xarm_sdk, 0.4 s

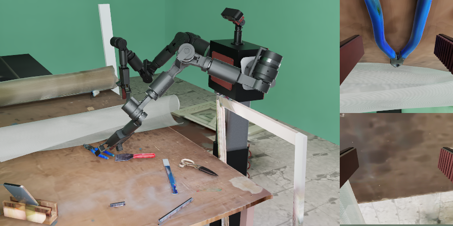R 428 -439 108, -4 -1 -100, 2 -100 1, 86. L 666 33 23, 38 -64 -67, 86 51 1, 80. Camera 940 1736 842, -32 -88 -34, -94 34 0
right.set_servo_cartesian([428.3, -438.7, 107.5, 179.2, 2.1, 1.1])
right.set_gripper_position(850)
left.set_servo_cartesian([666.4, 32.6, 22.7, 179.4, 48.0, 120.3])
left.set_gripper_position(790)

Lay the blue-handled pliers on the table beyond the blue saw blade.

right.set_servo_cartesian([427.3, -437.3, 105.7, 179.2, 2.3, 1.1])
left.set_servo_cartesian([668.3, 30.8, 18.8, 179.6, 48.4, 120.8])
left.set_gripper_position(792)
